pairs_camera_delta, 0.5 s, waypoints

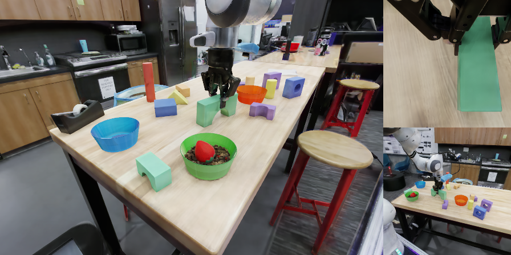R 85 -79 593, 2 87 49, -65 -36 67, 35. Camera 276, -2 -88 -48

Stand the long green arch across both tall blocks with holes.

position x=-3 y=+1 z=+6 rotation rx=+0.0 ry=+0.3 rz=+0.2 grip=-35
